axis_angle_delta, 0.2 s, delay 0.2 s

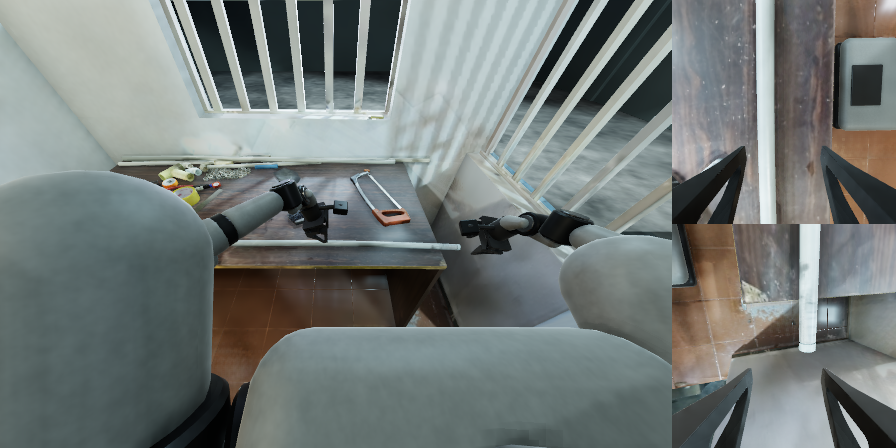R 491 -382 89, 26 19 -95, 96 -7 26, 56. L 535 95 93, 0 -35 -94, -100 2 0, 60. Base. Camera 63 58 622, 70 0 -72, 0 -100 0

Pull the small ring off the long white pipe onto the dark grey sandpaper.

right position: 1.0 -1.2 -1.3; rotation: -0.99 -0.15 -0.06 1.0; gripper: 5.5
left position: 0.9 0.2 -1.8; rotation: 0.81 -0.40 -0.44 0.6; gripper: 5.2
base: 0.0 0.0 0.0
